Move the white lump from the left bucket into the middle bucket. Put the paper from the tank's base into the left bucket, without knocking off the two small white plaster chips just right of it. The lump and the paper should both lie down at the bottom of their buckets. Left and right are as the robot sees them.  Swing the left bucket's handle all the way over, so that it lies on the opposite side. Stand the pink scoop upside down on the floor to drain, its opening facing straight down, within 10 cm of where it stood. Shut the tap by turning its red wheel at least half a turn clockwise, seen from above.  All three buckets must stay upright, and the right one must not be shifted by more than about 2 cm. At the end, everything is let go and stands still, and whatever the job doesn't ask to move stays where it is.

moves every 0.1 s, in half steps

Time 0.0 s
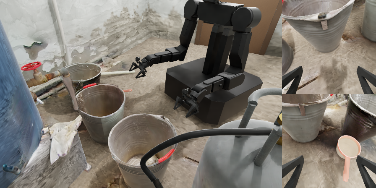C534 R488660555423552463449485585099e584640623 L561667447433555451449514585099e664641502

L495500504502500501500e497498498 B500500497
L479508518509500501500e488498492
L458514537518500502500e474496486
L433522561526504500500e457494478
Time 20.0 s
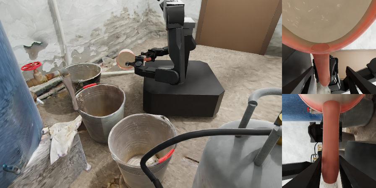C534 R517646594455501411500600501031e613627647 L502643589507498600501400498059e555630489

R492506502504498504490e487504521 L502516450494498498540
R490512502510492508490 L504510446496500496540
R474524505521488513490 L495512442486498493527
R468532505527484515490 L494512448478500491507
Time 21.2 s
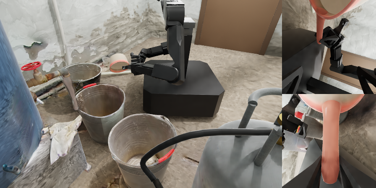C534 R498667599477538410461581544031e583637662 L499645570513529595485406530099e549616472

R466562512527486515490 L485482471482504499500e483480483
R466564512529486515490 L485484471482504497500e485482487
R466564512529484515490 L485486471482502499500
R464564510527484517490 L480488467480502501500
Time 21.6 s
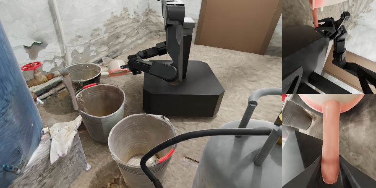C534 R492679601481553418445564554031e572638665 L497644565517539591480411541099e545613470

R464568512529486517490 L482488463478502499500
R466568510527486515490 L484488465478502499500
R466568506525486513490 L488488466480504499500
R462568508527486513490 L490490466480504499500
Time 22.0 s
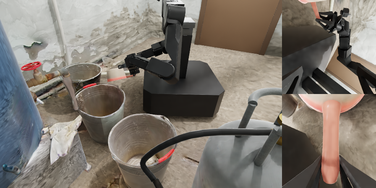C534 R484693603482567428432544558031e561639666 L493642559519550585477418553099e541608466

R476544505516492507490 L493494476486502501500
R478542501514490507490 L497496476486504501500e492486492
R472558501521488513490 L499498472482504497500e490484490
R474546499516492507490 L491492476488500501500
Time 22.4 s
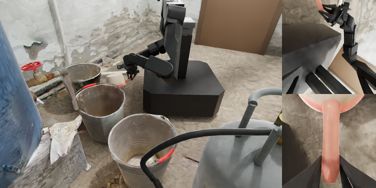C534 R480701604481574436425531558031e552638666 L493642555522556580475424560099e539606465

R472544495516490507490 L489492472486502503500
R470558491521486513490 L494498466482502497500
R475548487514490507490 L493496472484502501500
R477546479512490507490 L495496472486502501500
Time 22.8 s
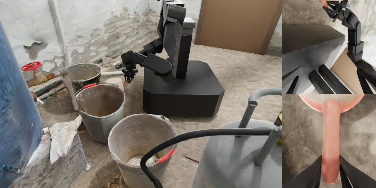C534 R473712606479582446418516555031e541637665 L491641550524562575474430567099e536602463

R473558477519488513490 L499498468484502499500
R479550477514490507490 L493496468484502501500
R483550475512490505490 L494494466482502499500
R479564481514490509490 L496496462480502497500
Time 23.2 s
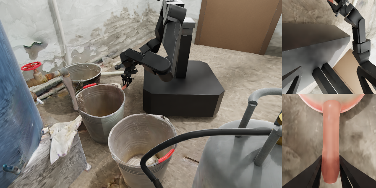C534 R467723605475586455414501551031e531635660 L491640544526568568472438573099e533598461

R493546480508494502490 L497496472486502501500e481460483
R505538484504496496490 L495498468484502501500e481456483
R503540488 L500498460480502495500
R504540490 L494496450476500499500
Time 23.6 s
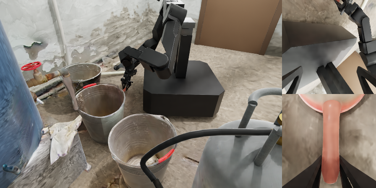C534 R466731605475587457413499549031e522633654 L490640538528575560471447580099e530591459

R505530486 L496496450478502499500
R507518484 L498496448478502499500
R507508486 L498498446476500499500e487444483
R501500484500498500530 L497498442476500501500e491440480
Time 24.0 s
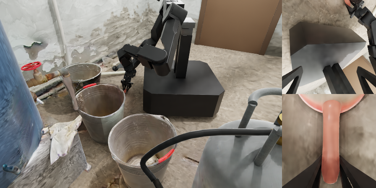C534 R467734605476587458413500549032e518632651 L489639529529582548471459587099e528584456

R499496482498498502530 L501494440476500499500
R499496480498498502526 L503500440476498499500
R499496482498498502507 L503498442478498501500
R508478492 L505498436478498503500
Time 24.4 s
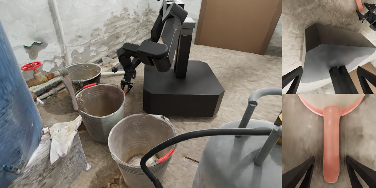C534 R466734604477588458412500548059e520632651 L489639518529588537469473591099e528576453

R512462507 L507498432476500503500e509442484
R515444529494502504500 L509498442480500503500e509446486
R519444557 L510496450484498503500
R512434558498506504500 L512500457488498503500
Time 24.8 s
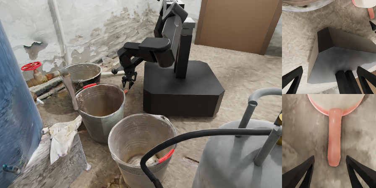C534 R470725608478588458412501547059e530635661 L490639508527592527468483593099e530568451

R501452532496506506500 L511500472492500502500
R505454530496506506500 L511500466490500502500
R518452547498506502500 L514502461488500505500
R523446569498508502500 L518504451484498505500
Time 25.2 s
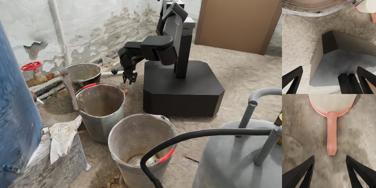C534 R472715613476587457413500550059e539635669 L490639502523595522468487594099e532565450

R517466559502508502500 L521506465490500500500
R510462548500506504500 L521508471492500500500
R518454547498508502500 L522508463490498502500
R523448569500510502500e564488545 L526506453488498503500e524462491
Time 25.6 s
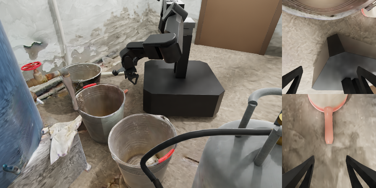C534 R475708621474587458415500553059e547633676 L492640496520597516467491594099e536561448

R519468559502506502500 L523504467492500500500
R514464547498508502500 L521502471494500500500
R518454551498508502500 L511498468492498506500
R523448575502508502500 L522500457490496504500
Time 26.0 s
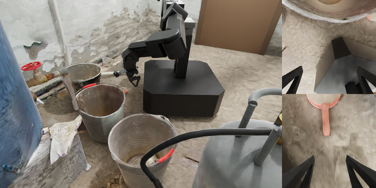C534 R478702628472586458417500556059e554632681 L493640491516598512467493594099e538557447

R519466559502506500500 L523504471
R512462550500506504500 L529506473496500500500
R520454551500508502500 L527506467496500504500
R529450571504508500500 L534506452492496502500
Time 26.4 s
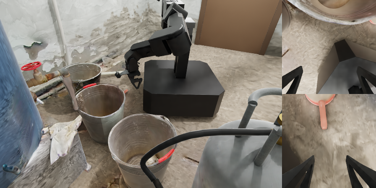C534 R482694638471587460420501560059e561628688 L495641484510599510467494594099e542551447

R518464555502506502500 L527504469492496500500
R514460549500506504500 L529508471494498500500
R522454553500506500500 L529510469496500504500
R527448573504508500500 L540508452492496502500
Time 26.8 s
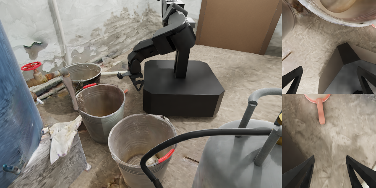C534 R485688645470587460422501563059e567624693 L497641480505600508466494594099e545547446

R514462555504506502500 L530506465494496500500
R516462543502504504500 L529506469496498500500
R520460541500506502500 L525508469496498502500
R522460555504506500500 L532508457492496500500
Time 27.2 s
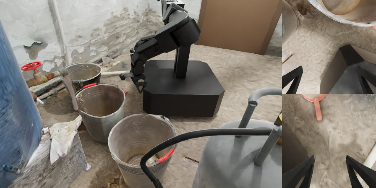C534 R488680654468587462425501566059e573618699 L500642476500600506466494594099e548541447

R514464547 L526508463494496500500
R512470536 L525508469494496498500
R513476529502504500500 L521506473494496498500
R513480527 L521504477
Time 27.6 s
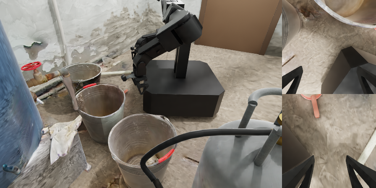C534 R490676660467587464426500568059e575614702 L501643473497600505466495594099e549539447

R509480522 L521504477
R507480524 L519504477496496498500
R509480524 L517506477
R511482524502502500500 L519506477496498496500
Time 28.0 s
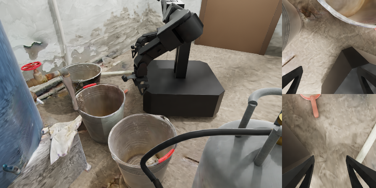C534 R490674662466587464427500568059e576613703 L502643471496600505465494594099e549538447

R511482522 L517504477
R507486516 L517502479496498496500
R505490514 L515502479496498496500
R504492510 L515504483
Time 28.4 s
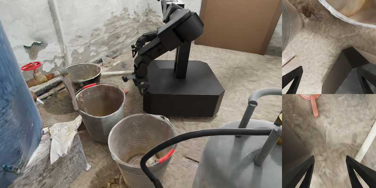C534 R491673663466587464427500569059e577611704 L502643471496600505465494594099e549537447

R504492510 L515504483496498496500
R504492510 L515504483496498496500
R504492510 L513504483496498496500
R502492508 L509502488
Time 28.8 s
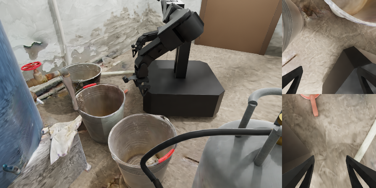C534 R491673664466587464427500569059e578611705 L503643470497600504465496593099e549537447

R502496504 L504500494
R502498502 L504500496
hold
hold
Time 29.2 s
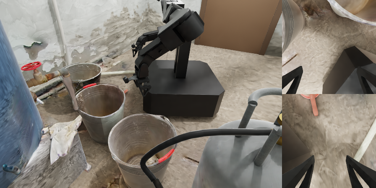C534 R492672664466587465427500569059e578610705 L504644469498600503464496593099e549537447

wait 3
B505503503
B508507506
B511511509
B513514509
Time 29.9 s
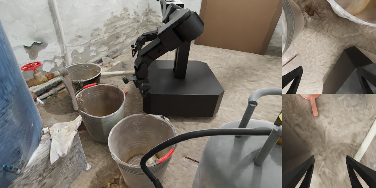C534 R490672663467587465427500568059e576610704 L503644467498600503464496593099e549537446

B513516511
B512516511
B512517510
B512516510
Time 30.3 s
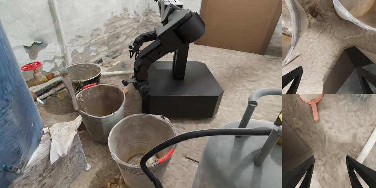C534 R485672657467587464425500566059e570610700 L503644462498600503462496592099e549537441

B512516510
B512516510
B512517510
B512517510
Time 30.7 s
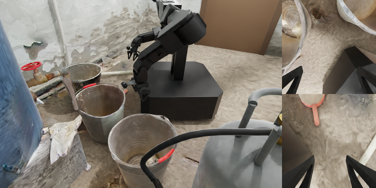C534 R480672651468587463424500565059e564610696 L502644456498600503460496591099e549537437

B512517510
B512517510
B512516511
B512516511
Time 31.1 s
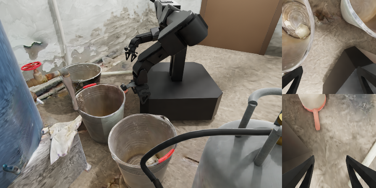C534 R476672646469587463423500563059e559610692 L502644451498600503458496591099e549537433

B512516510
B512516510
B512517510
B513517510
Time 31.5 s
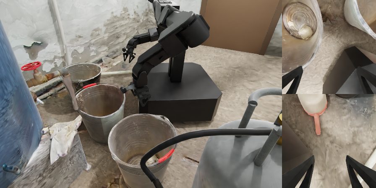C534 R471672639470587462421500561059e553610687 L501644445498600503456496590099e549537428

B513517510
B513517510
B512516510
B512516510
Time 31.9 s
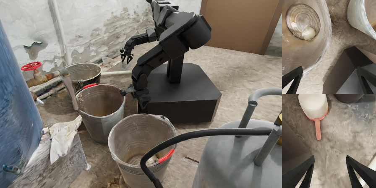C534 R467672633471587461420500560059e548610683 L501644440497600503454496589099e549537424

B512516511
B512516511
B512517510
B512517510
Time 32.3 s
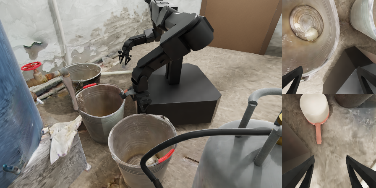C534 R462672626472587460418500558059e542610678 L501644434497600503452496588099e549537419

B512517510
B512517510
B512516510
B513516510
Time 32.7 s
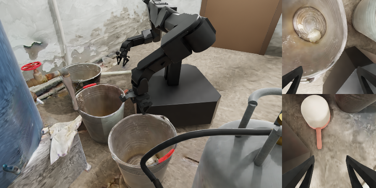C534 R458672620472587460417500556059e537610673 L501644428497600503450496586099e550537414

B513516510
B513516510
B512517510
B512517510
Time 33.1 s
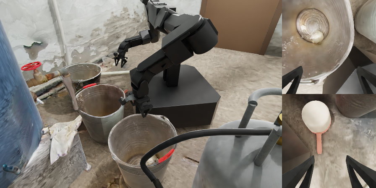C534 R454672613473587459416500554059e532610669 L501644423497600502448496585099e550537410

B512517511
B512516511
B512516510
B512516510
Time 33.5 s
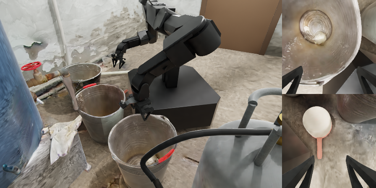C534 R451672607474587459415500553059e527610664 L502644418497600502446496584099e551537406

B512516510
B509513507
B506509504
B504505502
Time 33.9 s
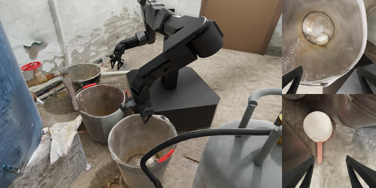C534 R448672601475587458414500551059e523610660 L502644413497600502445496583099e551537402

hold
hold
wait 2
L502518498502496498500
L507538495503494496500
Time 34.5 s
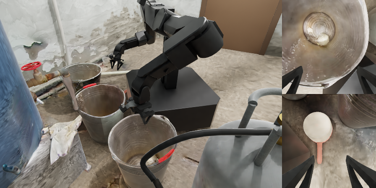C534 R447672601475587458414500551059e522610659 L503645411497600501444497583099e551538401

L513564494505492493500
L514580502510490492500
L514582501510488490500
L509550497507492493500
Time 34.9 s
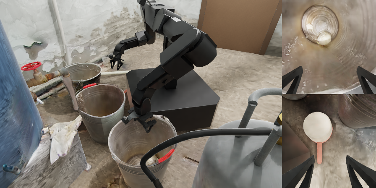C534 R447672601475587458414500551059e522610659 L505658410502600505440497580099e546547400

L509550497507492495500
L511562498507490493500
L517582497508488489500
L509554506507492493500
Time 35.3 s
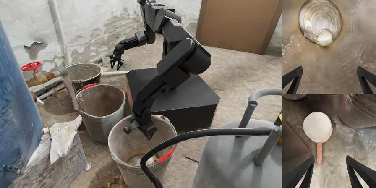C534 R447672601475587458414500551059e522610659 L507669409506599509436497576099e543555399

L511550498507492495500
L511560496507490493500
L518580491506488489500
L509556508507492493500
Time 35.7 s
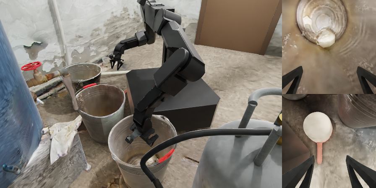C534 R447672601475587458414500551059e522610659 L509680407509599513432497573099e540564400

L508552499505492495500
L511560496507490493500
L515580495508488491500
L509556506507492493500
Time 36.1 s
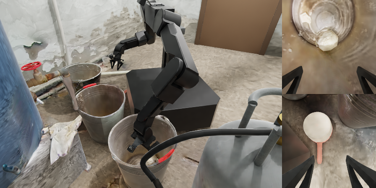C534 R447672601475587458414500551059e522610659 L511691406513598518429497570099e537574402

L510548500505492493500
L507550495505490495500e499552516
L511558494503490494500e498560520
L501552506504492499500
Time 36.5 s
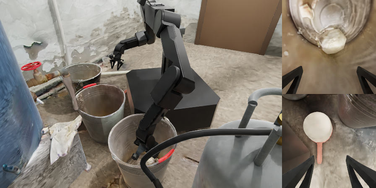C534 R447672601475587458414500551059e522610659 L516701406518596521426499567099e536583404

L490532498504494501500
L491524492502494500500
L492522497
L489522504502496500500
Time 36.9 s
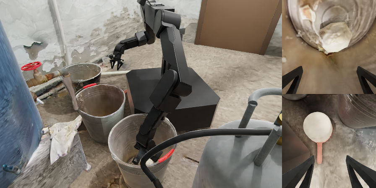C534 R447672601475587458414500551059e522610659 L516706404518596522424499565099e535588406

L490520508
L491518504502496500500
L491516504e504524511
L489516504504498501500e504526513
